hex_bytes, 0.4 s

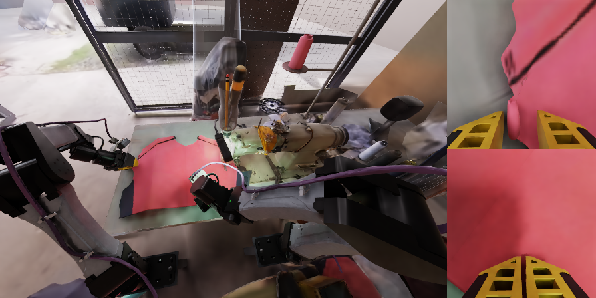R -59 546 200, -45 75 48, 73 0 69, 0. L -365 541 311, 60 78 19, 80 -60 -5, 25. Camera 561, 4 80 60, 100 -5 0

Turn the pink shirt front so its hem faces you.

8128037D0800800800FF48037CA76A866816808A3E
